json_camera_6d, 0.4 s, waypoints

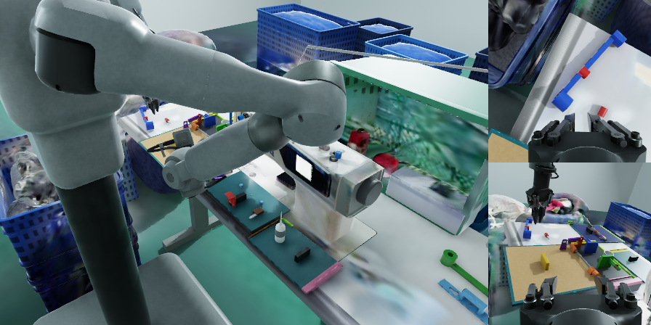R -152 -55 1099, -10 -23 97, 95 -30 3, 58. L -336 -197 1387, -3 71 70, 43 -62 66, 21. Camera 711, 0 -82 -58
{"right": {"position": [-0.152, -0.055, 1.099], "rotation": [-0.286, -0.926, -0.245, 0.953, -0.301, 0.026], "gripper": 0.058}, "left": {"position": [-0.336, -0.197, 1.387], "rotation": [-0.904, -0.318, 0.285, 0.426, -0.623, 0.656], "gripper": 0.021}}

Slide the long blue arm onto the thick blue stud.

{"right": {"position": [-0.152, -0.055, 1.099], "rotation": [-0.286, -0.927, -0.244, 0.953, -0.301, 0.026], "gripper": 0.058}, "left": {"position": [-0.374, -0.196, 1.398], "rotation": [-0.620, -0.595, 0.511, 0.782, -0.413, 0.467], "gripper": 0.021}}
